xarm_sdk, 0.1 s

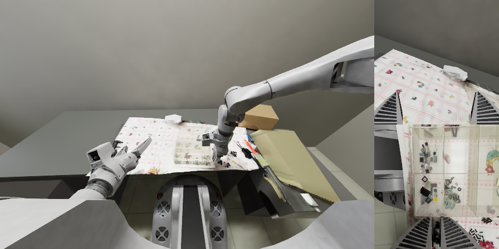R 221 -141 24, -1 0 -100, 100 -4 -1, 11. L 209 261 189, 92 1 -38, 14 -94 32, 119. Base. Camera -108 26 596, 75 0 -66, 0 -100 1
right.set_servo_cartesian([220.7, -141.5, 23.9, -179.6, 0.1, 87.9])
right.set_gripper_position(79)
left.set_servo_cartesian([208.7, 261.0, 189.2, 139.9, -60.1, 44.6])
left.set_gripper_position(844)
base.move(0.0, 0.0, 0.0)

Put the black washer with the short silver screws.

right.set_servo_cartesian([222.0, -136.3, 23.2, -179.7, 0.2, 88.1])
left.set_servo_cartesian([208.8, 261.0, 189.3, 140.0, -60.0, 44.6])
